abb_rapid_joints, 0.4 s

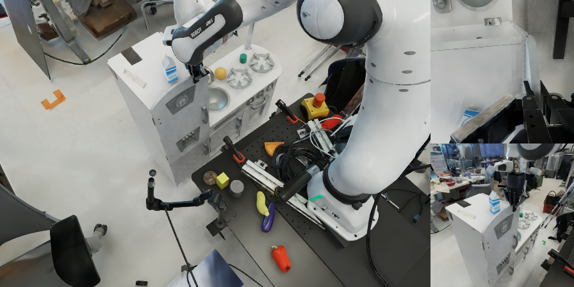R joints 9 24 3 -119 0 142 -82, 577 123 479, 0 1 -100, -100 -6 0, 10. Camera -15 457 1281, 37 -27 -89, -58 -82 0
MoveAbsJ [8.9,23.8,3.0,-118.6,0.3,142.2,-81.7], vmax, fine, tool0;
g_MoveTo 10.3;

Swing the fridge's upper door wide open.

MoveAbsJ [13.0,14.9,1.9,-133.1,0.7,148.1,-58.0], vmax, fine, tool0;
g_MoveTo 0.1;
